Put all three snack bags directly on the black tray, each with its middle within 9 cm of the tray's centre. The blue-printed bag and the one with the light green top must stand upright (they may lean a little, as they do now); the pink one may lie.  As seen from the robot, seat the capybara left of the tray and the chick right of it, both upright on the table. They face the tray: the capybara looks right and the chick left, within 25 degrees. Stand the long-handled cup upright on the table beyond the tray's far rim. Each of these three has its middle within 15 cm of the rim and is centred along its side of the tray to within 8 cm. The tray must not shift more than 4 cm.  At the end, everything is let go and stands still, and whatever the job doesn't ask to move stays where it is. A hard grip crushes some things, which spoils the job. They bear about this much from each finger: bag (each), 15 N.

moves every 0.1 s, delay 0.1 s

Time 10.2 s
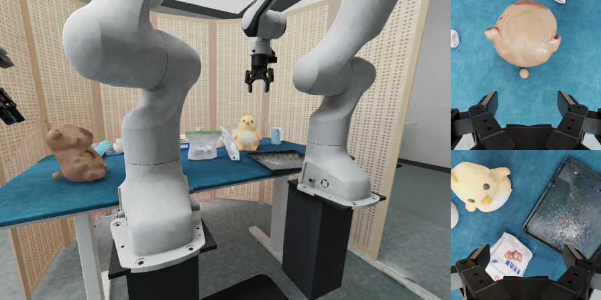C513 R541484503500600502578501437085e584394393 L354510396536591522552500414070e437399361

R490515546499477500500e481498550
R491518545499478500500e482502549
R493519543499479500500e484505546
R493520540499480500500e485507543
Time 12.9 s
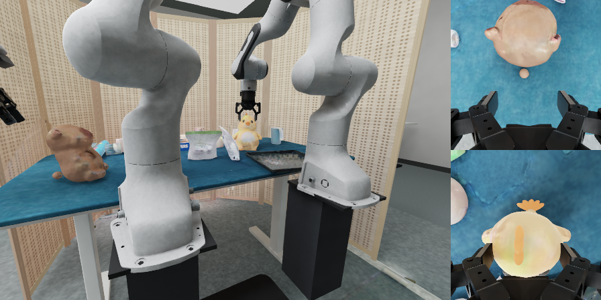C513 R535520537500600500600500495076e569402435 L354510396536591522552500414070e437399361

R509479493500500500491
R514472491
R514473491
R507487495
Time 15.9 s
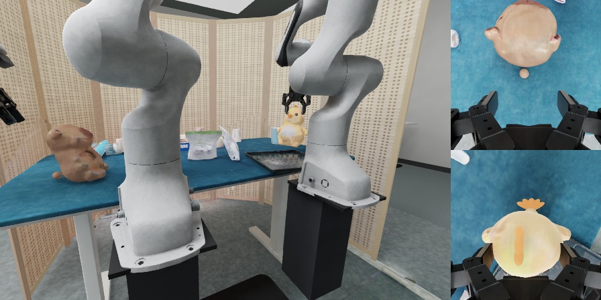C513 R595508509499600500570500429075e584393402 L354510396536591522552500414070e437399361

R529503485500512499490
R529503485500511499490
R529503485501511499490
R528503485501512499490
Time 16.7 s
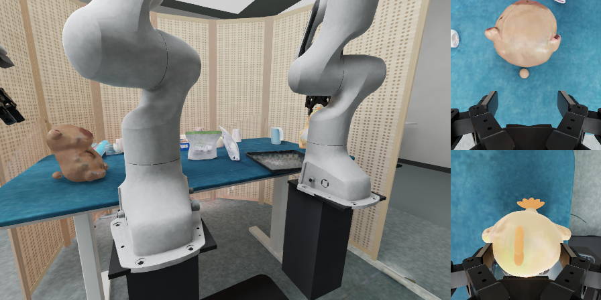C513 R619511496500600499543500410075e586394396 L354510396536591522552500414070e437399361

R515503492501506499490
R511505495501503499490
R511507495500503500490
R514508492500503500490
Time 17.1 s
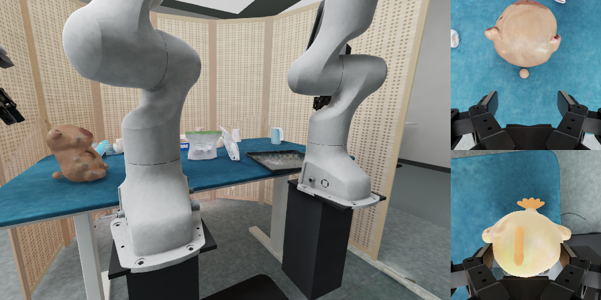C513 R624513492499600500536500407075e586394395 L354510396536591522552500414070e437399361

R509505497
R502506500
R500508501
R501509502
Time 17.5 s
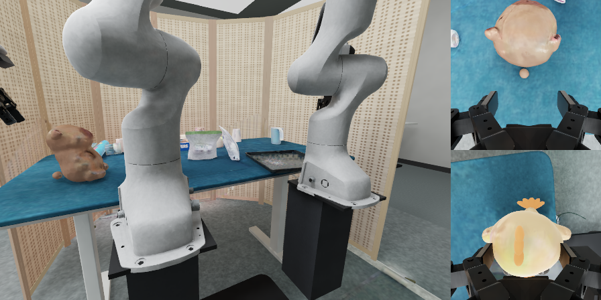C513 R626516491499600500535500406075e587394396 L354510396536591522552500414070e437399361

R501508501
R501507501
R500508501
R501507501
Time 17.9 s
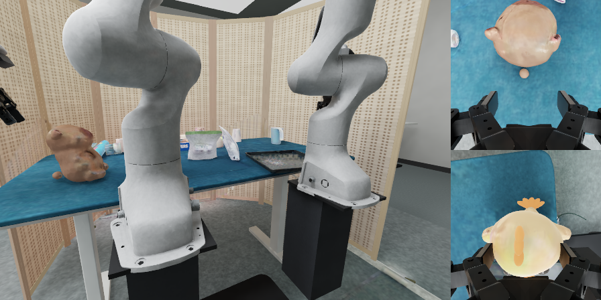C513 R626519491500600500535500406075e587393398 L354510396536591522552500414070e437399361

R500504501
hold
hold
hold
R500501501500501499514
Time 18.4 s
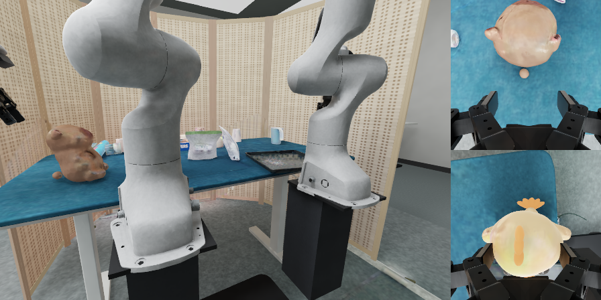C513 R627519491500600500535500406075e587393399 L354510396536591522552500414070e437399361

R500501501500501499510
R500500501500500500510
hold
R501495499
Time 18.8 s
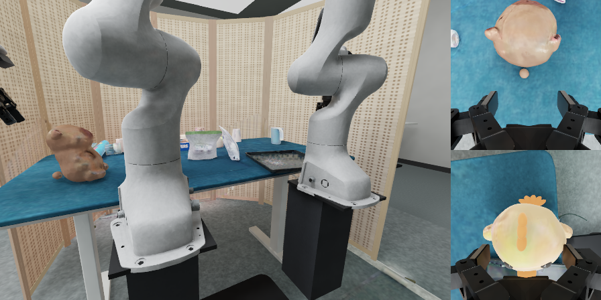C513 R626520492500600500535500406085e587393399 L354510396536591522552500414070e437399361

R501492499
R501477499
R501465499
R501458498
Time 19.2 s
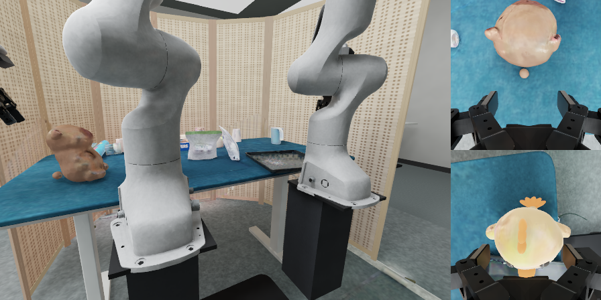C513 R626512492499600501535501406085e586394395 L354510396536591522552500414070e437399361

R501461497
R501479498
R501494499
R501503498
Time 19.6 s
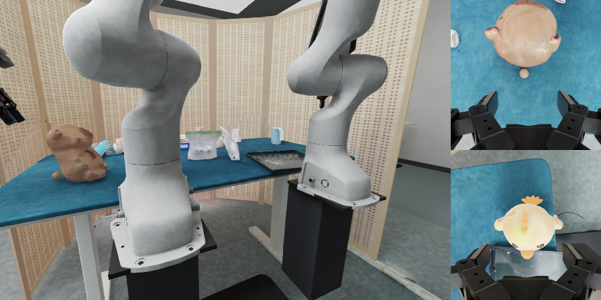C513 R626502492499600500535500406085e585394388 L354510396536591522552500414070e437399361

R502501499
R502498499
R502498499
hold
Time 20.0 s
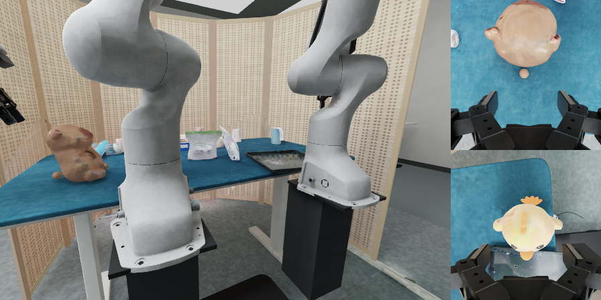C513 R626502492500600500535500406085e585394389 L354510396536591522552500414070e437399361

hold
hold
hold
R501499504500499499500e500500503
R503496515500495499500e501498514
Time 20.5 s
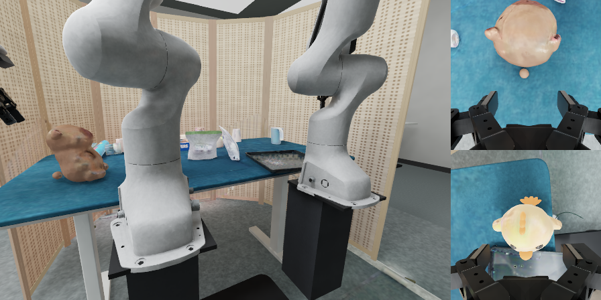C513 R627502492500600500535500406085e585394391 L354510396536591522552500414070e437399361

R505493531499490498500e502497530
R506493547499486498500e504497547
R502495560498481499500e505500558
R497498570499478500500e506505564
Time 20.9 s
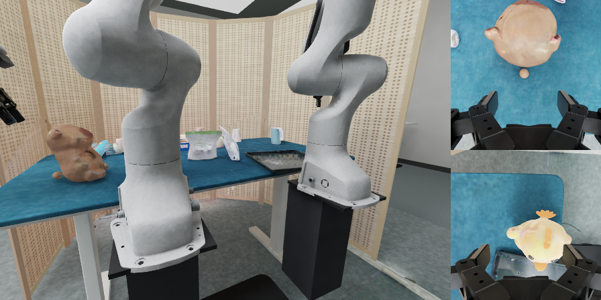C513 R628499509504600500554498416085e586394406 L354510396536591522552500414070e437399361

R490504578499475501500e506511570
R482511582499473502500e506518572
R474519581499473503500e506525571
R468524578500473504500e504531567
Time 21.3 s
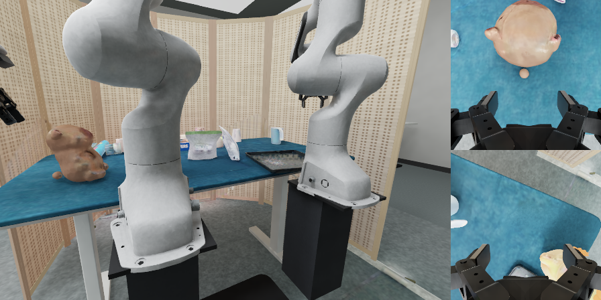C513 R621503542503600500583498444085e588401433 L354510396536591522552500414070e437399361

R463528571500474506500e504535561
R463530563501476507500e503538554
R465529553501479507500e503537545
R469526541502483506500e502532534
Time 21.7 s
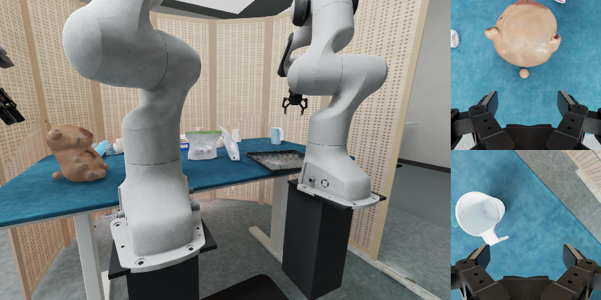C513 R604516569494600501597506478085e589414454 L354510396536591522552500414070e437399361

R477519528501487505500e501525524
R487511516501493503500e501515513
R496504506e500506505
hold
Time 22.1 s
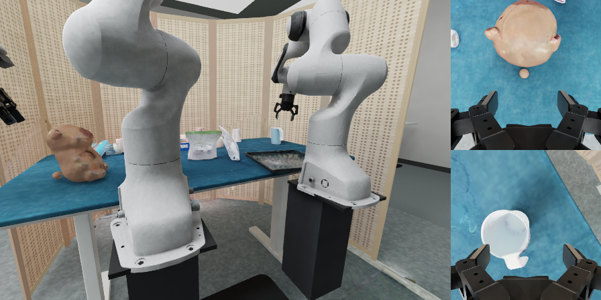C513 R598522577489599501599511489085e589422462 L354510396536591522552500414070e437399361

hold
hold
hold
R500516500500501500460
R499530500500503500460
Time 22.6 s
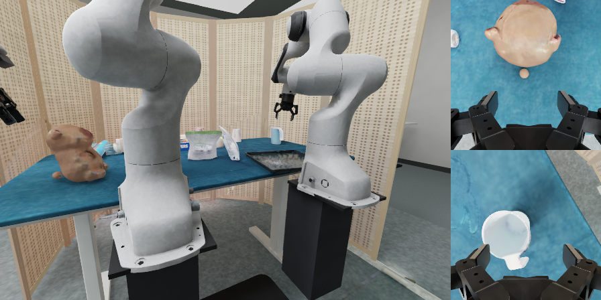C513 R598523576489599501599511489082e590423463 L354510396536591522552500414070e437399361

R499530501501503500460
R497527502501501500463
R496524501500500500473
R497525501500500500483
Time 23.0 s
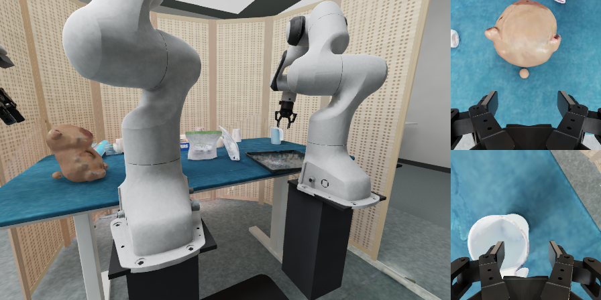C513 R597535576489599501598511486042e590426466 L354510396536591522552500414070e437399361

R498515502501500500476
R500501501501500500483
R500496500500500500468
R500500499500500500478
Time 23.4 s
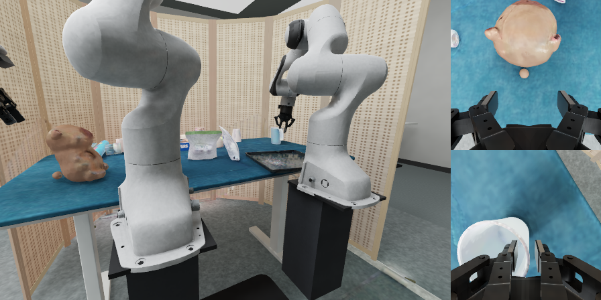C513 R597539577489599502598511487018e590428467 L354510396536591522552500414070e437399361

R500501500500500500482
R500500500500500500488
R496490495500500500493
R493480490500500500493
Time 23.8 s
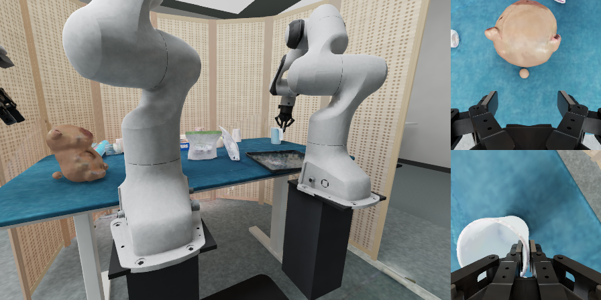C513 R596538576489599502598511487007e589426466 L354510396536591522552500414070e437399361

R490472486500500500493
R491473486
R495488492
R499498497
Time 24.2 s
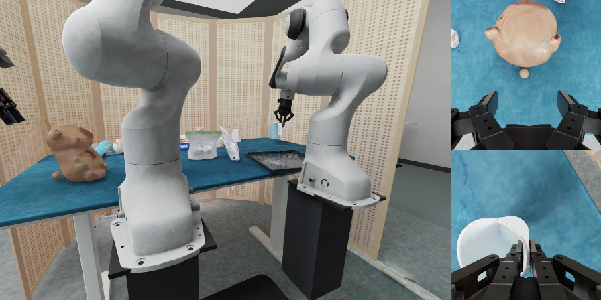C513 R593528571489599502598511487007e588421461 L354510396536591522552500414070e437399361

R500502500
hold
R500498501
hold
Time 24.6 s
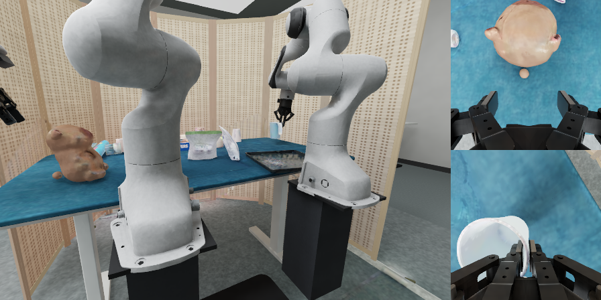C513 R593529572489599502598511487007e587419459 L354510396536591522552500414070e437399361

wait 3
R493499487500506500493
R486499473500512500493
R486499472500511499493
R486500474501511499493
R487501474501513500493
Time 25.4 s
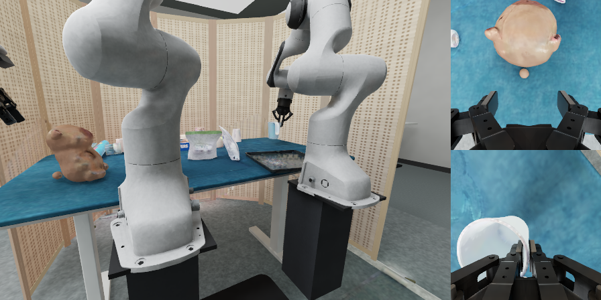C513 R588528562489599503595511470007e585412453 L354510396536591522552500414070e437399361

R488501475501510500493
R485499475500510500493
R484499475500513500493
R485501476500511499493
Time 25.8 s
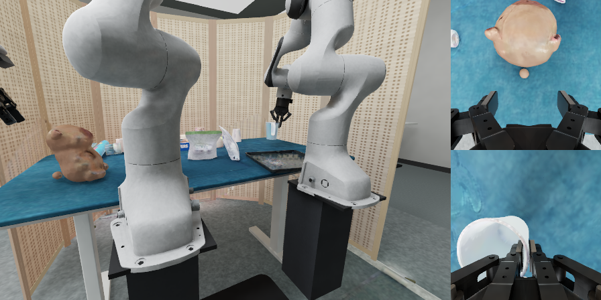C513 R582528551489599504588511453007e582407446 L354510396536591522552500414070e437399361

R484500475501511499493
R484501475501513499493
R486502477501511499493
R485501476501511499493
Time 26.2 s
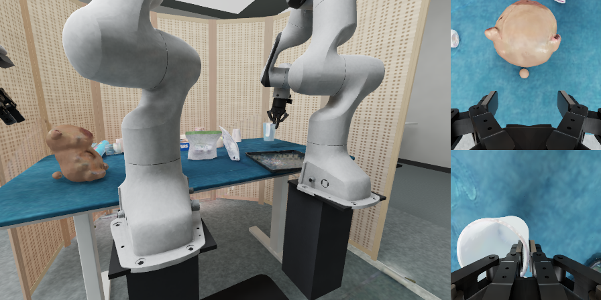C513 R574529540491599507579511439007e580402438 L354510396536591522552500414070e437399361

R485501475500513500493
R487502476500510500493
R485502476501510499493
R484502476501513499493
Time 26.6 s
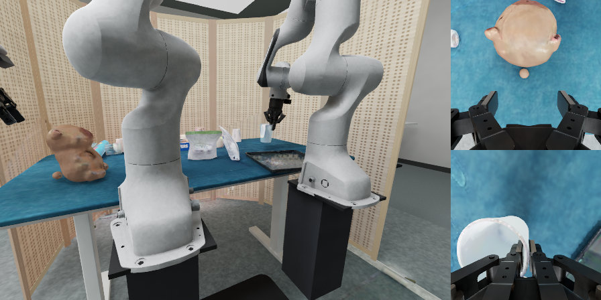C513 R568529531492599508567511426007e578399431 L354510396536591522552500414070e437399361

R485502476500511499493
R484503476500511500493
R487504479501512500493
R485505478501510499493
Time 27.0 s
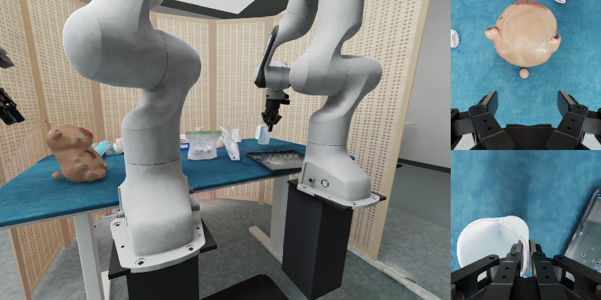C513 R562531521493599509552511415007e577397425 L354510396536591522552500414070e437399361

R491502487501505499493
R496504493500502500493
R497507494500503500493
R494509491
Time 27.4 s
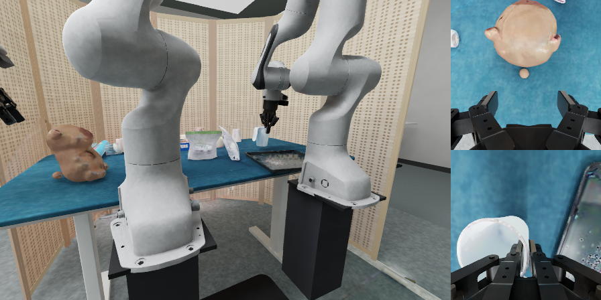C513 R559532515494599509547510412007e576396422 L354510396536591522552500414070e437399361

R495509496
R499508501
R501509503
R500508502
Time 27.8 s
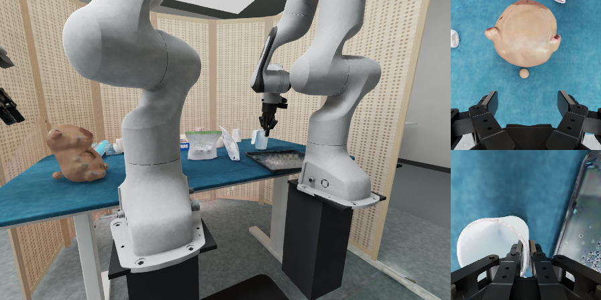C513 R557536514495599509546511412007e576397424 L354510396536591522552500414070e437399361

R500508501
R500508501
R500506501
R500503501
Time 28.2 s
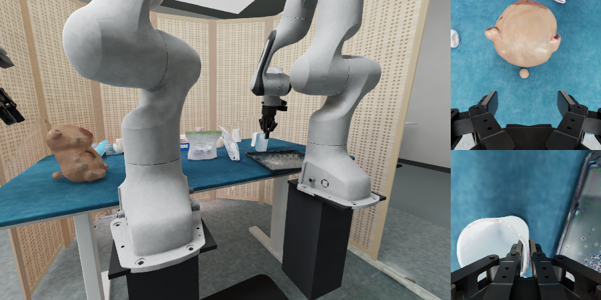C513 R558538514495599509546511412007e575397426 L354510396536591522552500414070e437399361

hold
hold
hold
R500501500501500500540
R500501500501500500540
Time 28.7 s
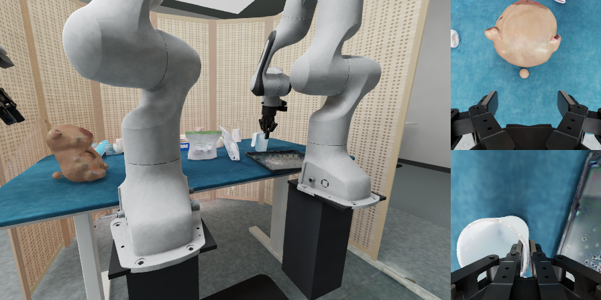C513 R558539514495599510546511412009e575398427 L354510396536591522552500414070e437399361

R500499500500500500540
R500496500500500500532
R500480499500500500523
R502467496500500500513
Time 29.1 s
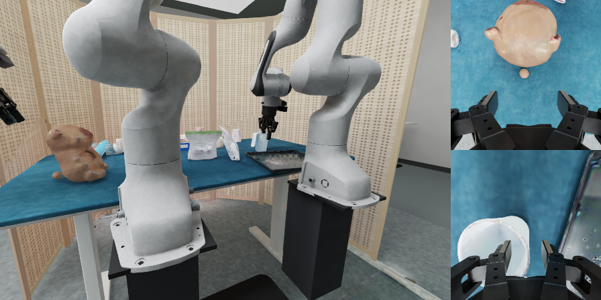C513 R557537515495599510546512412046e576397423 L354510396536591522552500414070e437399361

R503458494
R504462493
R503481496
R501495498
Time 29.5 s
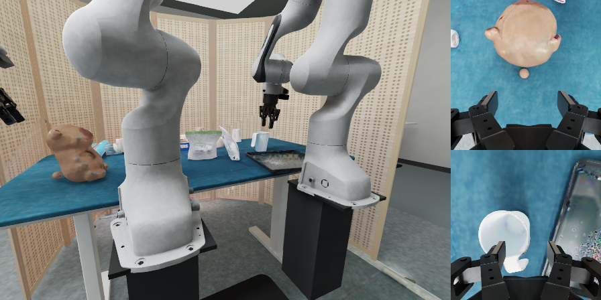C513 R558522513494599510546512412050e578394413 L354510396536591522552500414070e437399361

R501503500
hold
R501498500
hold
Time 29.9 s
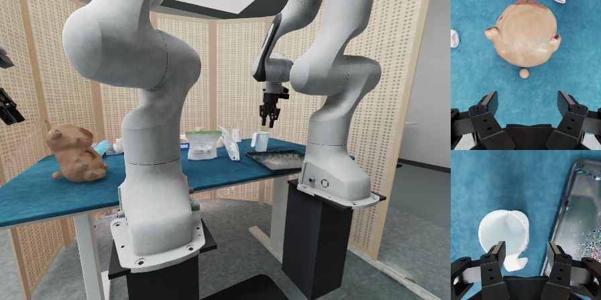C513 R558523513495599510546511412050e578394412 L354510396536591522552500414070e437399361

hold
hold
hold
R496498500e499500499
R484494499502501501500e498499495
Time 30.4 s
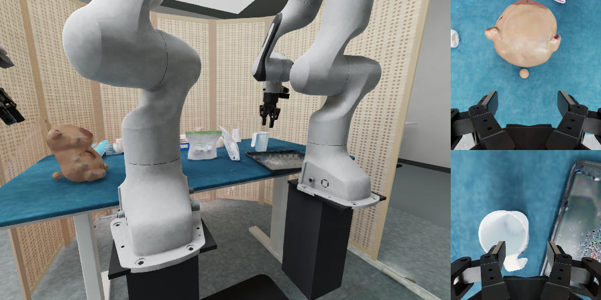C513 R558523513495599510546511412050e578394411 L354510396536591522552500414070e437399361

R466488496504502502500e495499488
R449483491505502503500e493498482
R439481485506502503500e491499477
R434479481508503504500e489500473
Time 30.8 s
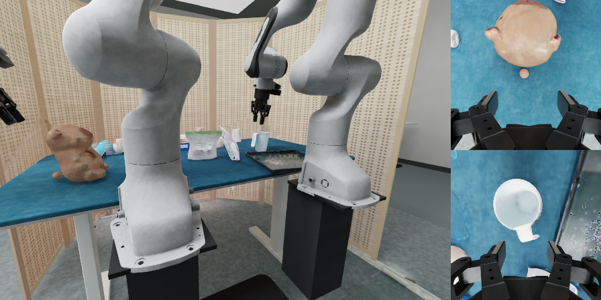C513 R539516510492598517543519412050e575394404 L354510396536591522552500414070e437399361

R430480473508504504500e488501468
R430482464508504504500e487503463
R433485458508504504500e487505461
R440491454509504504500e487507459
